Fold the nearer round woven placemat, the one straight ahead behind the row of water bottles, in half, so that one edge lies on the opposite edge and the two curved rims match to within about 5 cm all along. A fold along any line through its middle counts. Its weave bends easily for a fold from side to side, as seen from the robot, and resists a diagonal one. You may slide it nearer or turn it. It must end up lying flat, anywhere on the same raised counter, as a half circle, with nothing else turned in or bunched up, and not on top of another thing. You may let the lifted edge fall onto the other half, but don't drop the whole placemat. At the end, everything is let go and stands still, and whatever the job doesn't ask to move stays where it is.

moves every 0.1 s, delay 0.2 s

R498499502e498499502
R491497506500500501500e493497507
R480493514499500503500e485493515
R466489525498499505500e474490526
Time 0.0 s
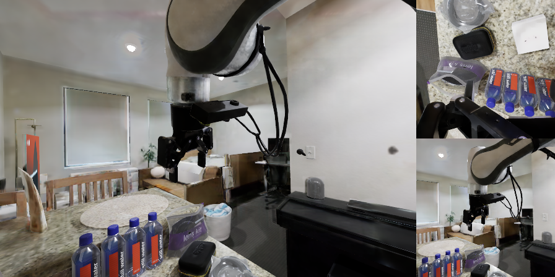C500 R487523349495595532437521426088e592449265

R452487539497500506500e461486539
R440488553496500507500e449485552
R431490566496500508500e439487563
R425495578495500509500e433492574
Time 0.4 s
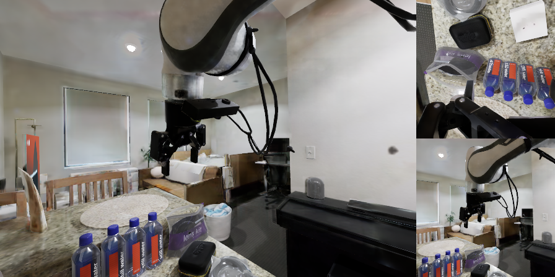C500 R478519356489594532435518426088e586447271

R422501590495501510500e429500582
R422508601496502511500e427509589
R424516611496502511500e426520593
R443514582497501508500e444519569
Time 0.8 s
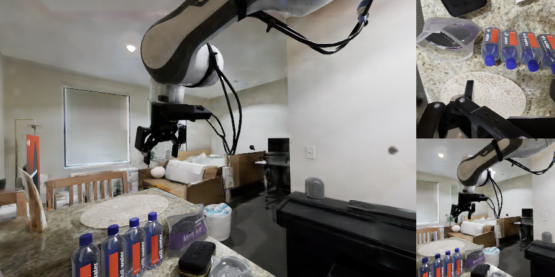C500 R460518378480593530432509427088e570446289

R446520585498502508500e446528570
R449525593499503509500e449538573
R452532607501504511500e449549579
R458544618501505511500e450561583
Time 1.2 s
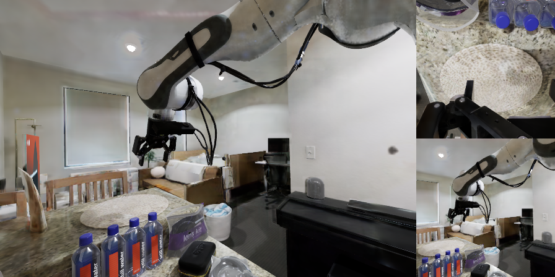C500 R446525404474592530429503430088e554452310

R468536588501503508500e462550564
R474541587502504508500e466557561
R479543586503504508500e470562556
R486548591504505508500e472570556
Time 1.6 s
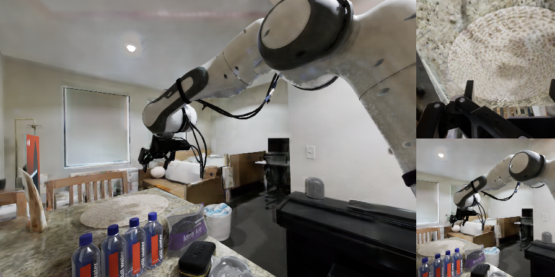C500 R440537430470590532425498434088e544463327

R493554592505505507500e475576554
R498556585505505507500e479577549
R499551574506504506500e484573540
R499541560506503505500e487565531
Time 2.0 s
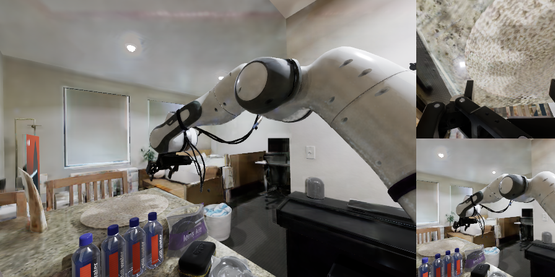C500 R440555456467587537420496440088e538481342

R498529547505502505500e490553523
R496515533504501504500e492539515
R494504522503500503500e494526508
R493497514503499502500
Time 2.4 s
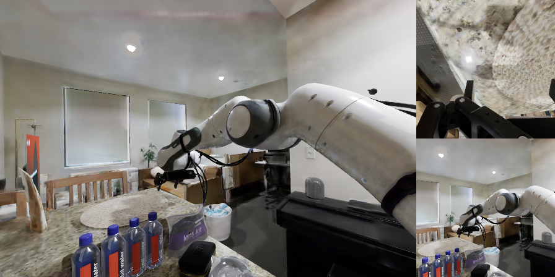C500 R443568470466585541418495443088e535495350

R494494509503499502500
R495494507
R495496506
R495496505
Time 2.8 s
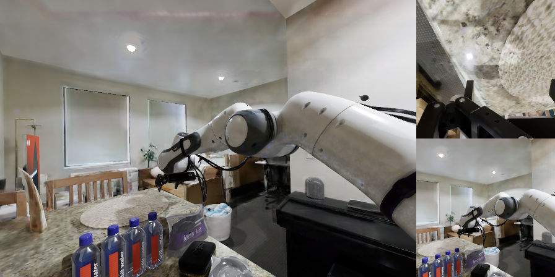C500 R442568472465584542418495443088e535499351

R496498505
R497499504
R498500503
R499501502
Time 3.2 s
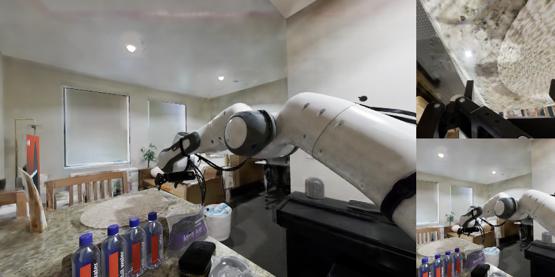C500 R441567473464583543419495442088e534499351

R500500501
hold
hold
hold
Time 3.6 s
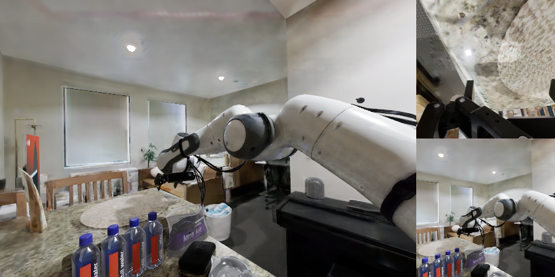C500 R441568473464583543419495442088e534501351

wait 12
R498507502500500500460
R495513505501500501460
R493519507502500501460
R490523510504500502470
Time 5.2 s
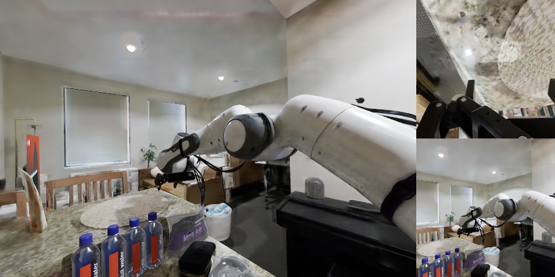C500 R441568473464583543419495442075e534502352

R489525511505500503479
R490526511505500503489
R492524510504500502500
R494521508503500502500
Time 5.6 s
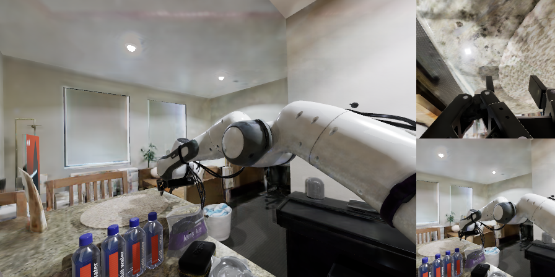C500 R439575474462581545419494442045e533506353

R495517507503500501500
R496515506
R496515505
R497518504
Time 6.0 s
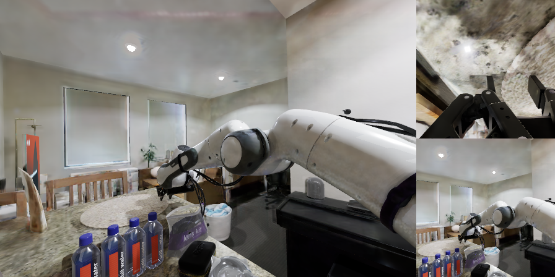C500 R439580475461580546419494442045e532510353

R497518503501499500460
R498517502501499499460
R499518502501499499460
R501518502500500499467
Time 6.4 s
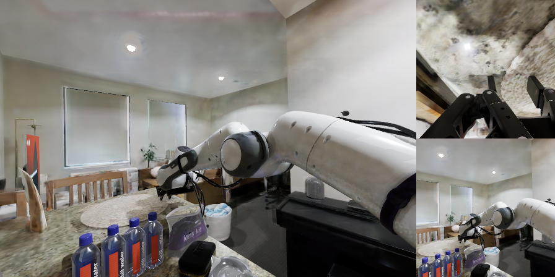C500 R438580476461579547419494442033e532511353

R502520501500500499476
R500521499499500499486
R499521499499499499490
R499520499499499499490
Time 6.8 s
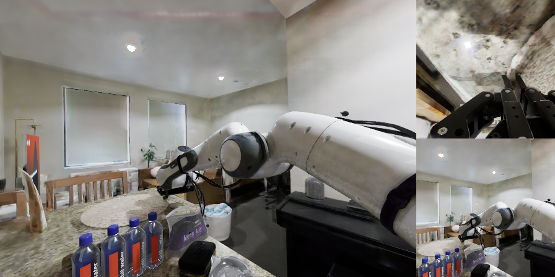C500 R438580477461579548419495442010e532511353

R499520499499499499490
R499520499
R499520498
R499520498
R500520498
R500503499
R500486499
R500473499
R501461499
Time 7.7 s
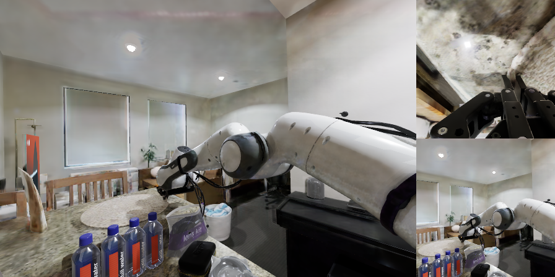C500 R438579477461578548419495442010e532511353

R501448497
R501440495
R499436492498498498490
R497435490498498498490
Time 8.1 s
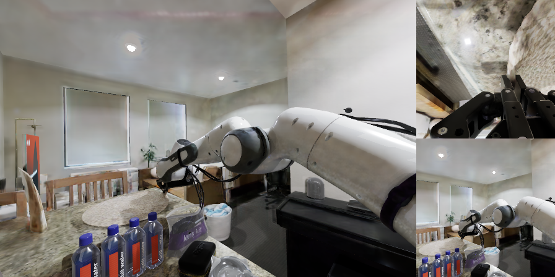C500 R437567478460578549419495441009e532507352

R493437486499497499490
R491438484500497499490
R486442479500496499490
R483444475500495499490
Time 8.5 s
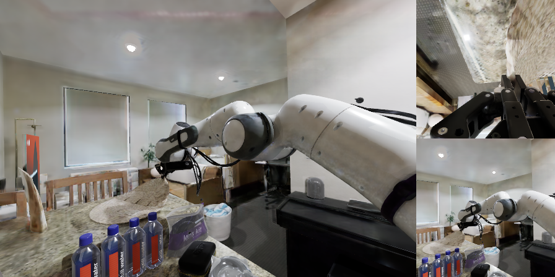C500 R435546476459577549420496440009e533499350

R478448470501495498490
R476451467501494498490
R483467475500496497490
R493482485500498497490
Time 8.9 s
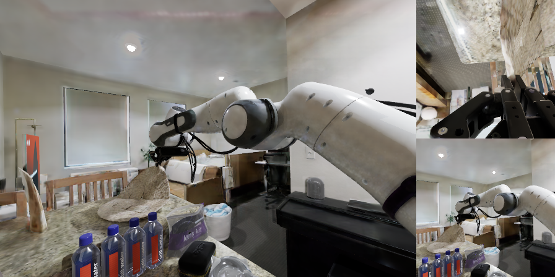C500 R428530469456576548423496436009e532493346

R502494495
R506500501
R507501502
R507501501
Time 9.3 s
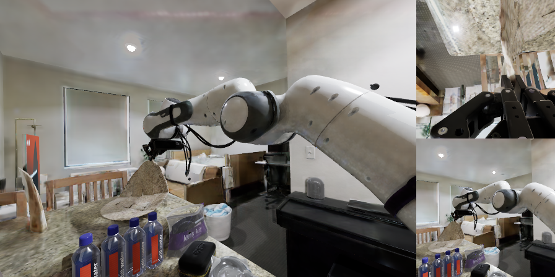C500 R425525465455576548425496434009e531491344

R506500501
R503499500
R501498499
R500497498
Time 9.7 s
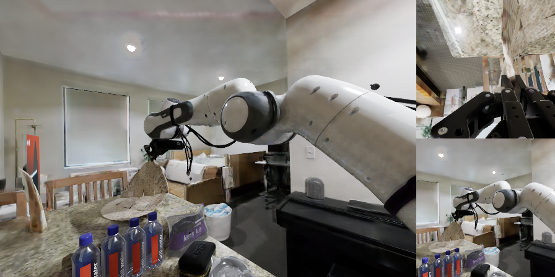C500 R426526465457577548424499435009e531491345

R499497499
R500498499
hold
hold
